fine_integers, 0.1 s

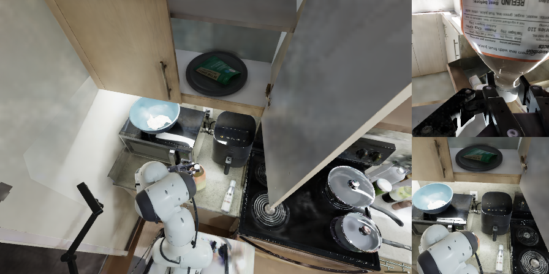R 414 28 288, 30 -93 20, 95 31 0, 30. Camera -28 -106 1320, 53 10 -84, 19 -98 0
41413,2778,28809,8581,11758,-10445,3017

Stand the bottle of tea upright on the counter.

41379,2769,28804,8577,11768,-10472,0
